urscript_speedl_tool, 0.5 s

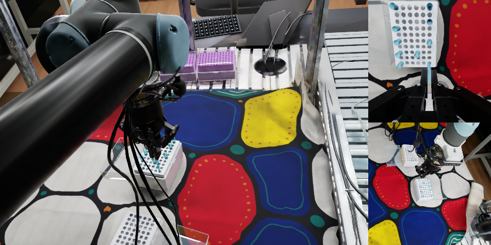R -147 613 598, 0 100 0, 95 0 -32, 8. Camera 738, -9 66 74, 99 13 0

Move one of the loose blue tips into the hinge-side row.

speedl(in_tool([0.052, -0.086, -0.076, 0.00, 0.00, 0.00]), a=5)
rq_move(255)
